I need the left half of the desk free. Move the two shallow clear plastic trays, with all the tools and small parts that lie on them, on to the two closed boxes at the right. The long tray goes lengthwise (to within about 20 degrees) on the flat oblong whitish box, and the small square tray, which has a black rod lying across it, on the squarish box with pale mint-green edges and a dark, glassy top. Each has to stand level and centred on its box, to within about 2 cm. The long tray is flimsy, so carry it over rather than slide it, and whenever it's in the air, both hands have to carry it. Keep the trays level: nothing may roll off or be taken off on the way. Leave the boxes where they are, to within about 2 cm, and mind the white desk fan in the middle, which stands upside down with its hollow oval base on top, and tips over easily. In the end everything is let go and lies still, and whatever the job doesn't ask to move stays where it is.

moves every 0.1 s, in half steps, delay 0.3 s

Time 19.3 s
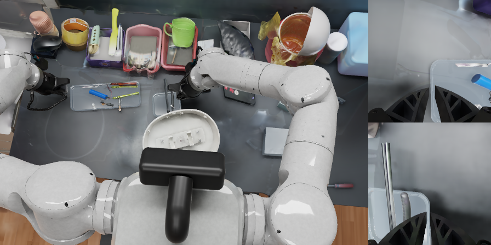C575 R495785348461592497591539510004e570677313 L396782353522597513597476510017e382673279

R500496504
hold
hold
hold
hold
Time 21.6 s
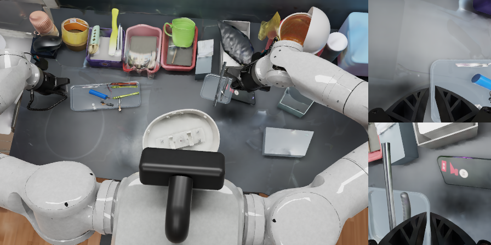C575 R544758346464592514588539472004e611660284 L396782353522597513597476510017e382673279

R615534464500532500497
R617538462498534502497
R620540472498538500497
R624540475498538498497
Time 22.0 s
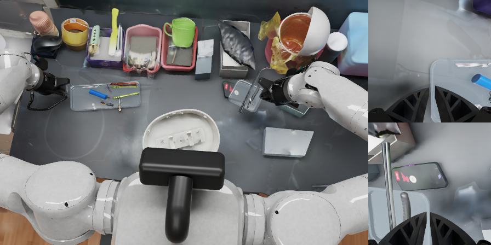C575 R567763339467592522580539454004e619662267 L396782353522597513597476510017e382673279

R615534486498536500497
R608530497498538500497
R591522510500534498497
R578516519500530498497
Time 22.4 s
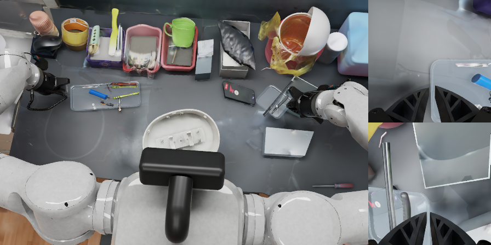C575 R590770335473592529565540435004e622663257 L396782353522597513597476510017e382673279

R554516525498524500497
R537516529498518500497
R518522521500510498497
R511530509
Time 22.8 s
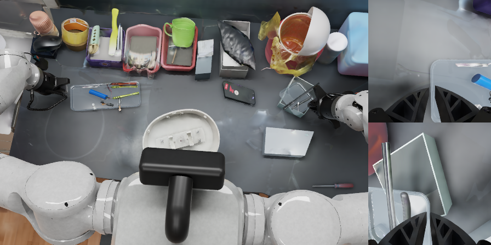C575 R606773339480592534549540422004e621664256 L396782353522597513597476510017e382673279

R504530500
R504524498
R502518496
R500516496
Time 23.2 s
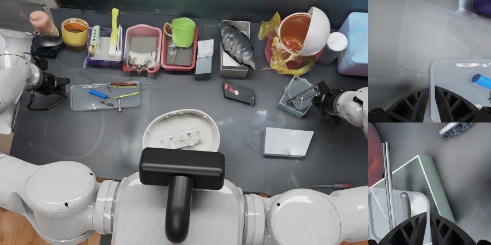C575 R608777343482592536546540421004e621664261 L396782353522597513597476510017e382673279

R502514496
R502510498
R502508496
R500508498e500510496
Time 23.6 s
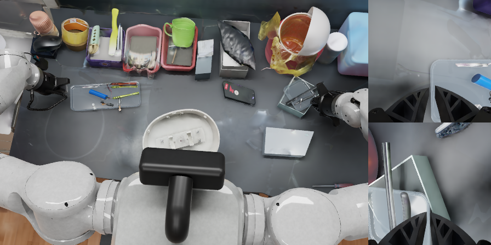C575 R608779343482592536546540421004e620665263 L396782353522597513597476510017e382673279

R500506496e500510496
R502502498
R504502496
R504504496
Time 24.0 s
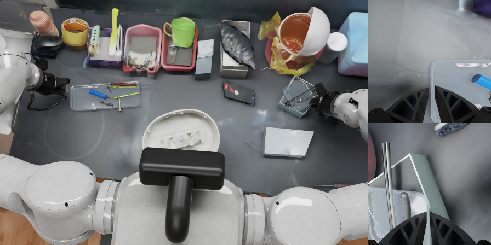C575 R608780343482592536546540421004e620666263 L396782353522597513597476510017e382673279

hold
hold
hold
hold
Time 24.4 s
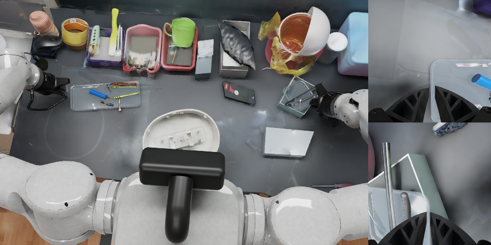C575 R608780342482592535546539420004e620666263 L396782353522597513597476510017e382673279

R500504500
R500506500
R500506500
R500506500
R500504500498500500514
R500502500498500500513
R500500498500500500510
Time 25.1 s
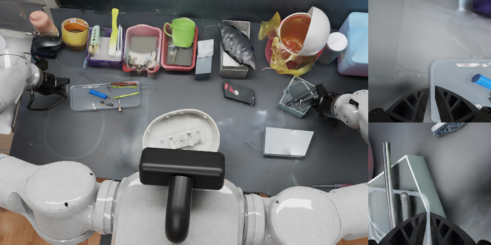C575 R609781343482592535546540420004e620667263 L396782353522597513597476510017e382673279

R501502492
R503492492
R501484492
R495464490
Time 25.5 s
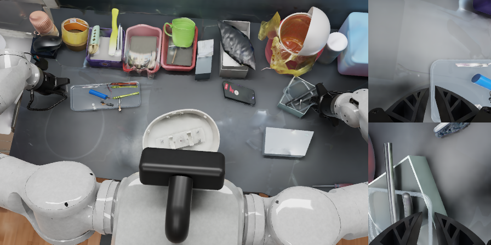C575 R609781343482592535545540420015e620666263 L396782353522597513597476510017e382673279

R487448489
R462446497502494502500
R438454503502488502500
R401464512502478504500
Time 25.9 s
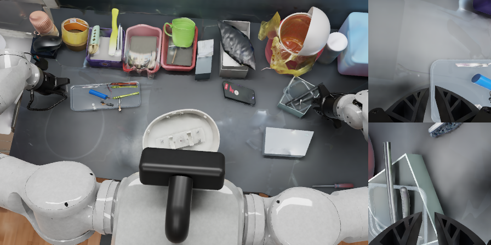C575 R608775340482592534546539420015e621665259 L396782353522597513597476510017e382673279

R379470520503472506500
R362478524500468504500
R358484526502466504500
R354490525502464504500e482516568
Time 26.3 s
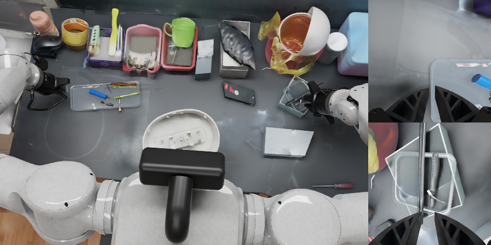C575 R592768341476592532555540427015e621664258 L396782353522597513597476510017e382673279

R355494520502464502500e474518572
R351496519500464504500
R353498515500464502500
R357502514502464500500
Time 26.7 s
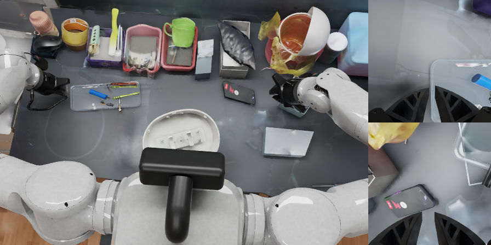C575 R564766347468591527570542442015e617665271 L396782353522597513597476510017e382673279

R357504514502464500500
R357506512502464500500
R356506510502464500500
R358510506502466500500
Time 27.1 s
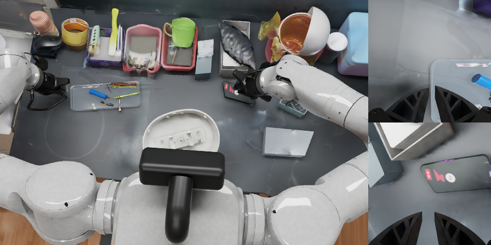C575 R535766350461590519582543461015e607668288 L396782353522597513597476510017e382673279

R358514506504466500500e405534566
R358518502504466498500e399538559
R357520500504468500500
R365524497504472500500
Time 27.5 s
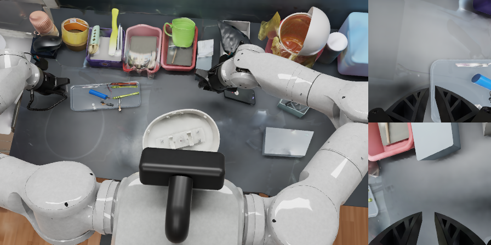C575 R507768352458590511589543484015e590672303 L396782353522597513597476510017e382673279

R375530495502474498500
R393534493502480500500
R409536496502488500500
R437538493502494498500
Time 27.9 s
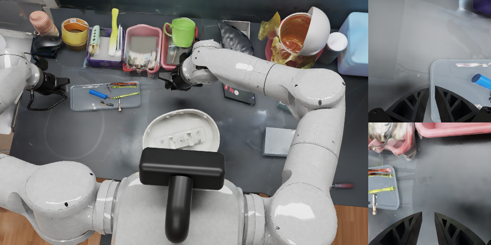C575 R481773351457590504590543503015e570679312 L396782353522597513597476510017e382673279

R449536494
R472528496
R484520497
R494510499
